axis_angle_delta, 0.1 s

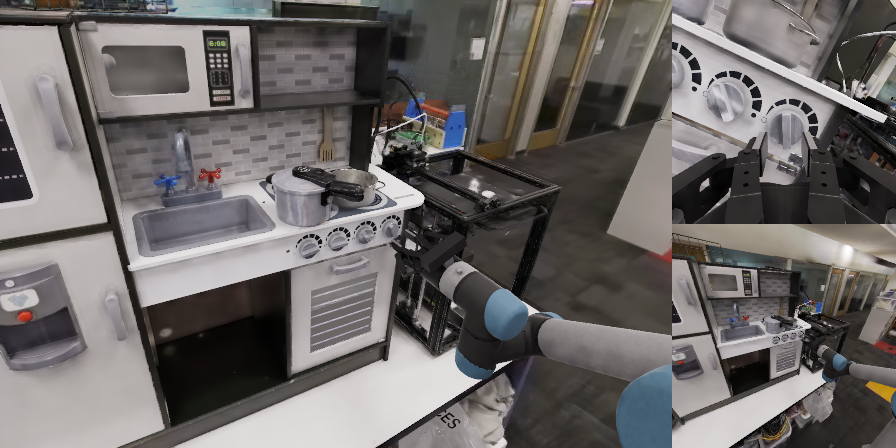R 618 -61 464, 98 -18 -2, -16 -89 42, 30. Camera 143 555 920, 66 -57 -48, -63 -77 4

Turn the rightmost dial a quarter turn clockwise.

position: 2.9 -0.7 -0.1; rotation: -0.97 -0.14 -0.19 2.2; gripper: 3.0
